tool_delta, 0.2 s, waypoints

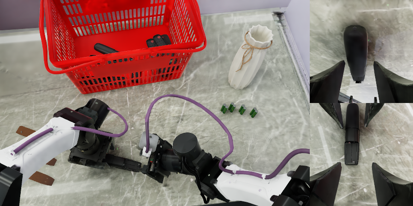R -35 806 218, -87 44 24, 25 -5 97, 54. L -147 844 236, 0 100 1, 23 -1 97, 55. Camera 870, 0 90 44, 100 0 0

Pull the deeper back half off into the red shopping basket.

R514490547502521505499 L500500500500500500499
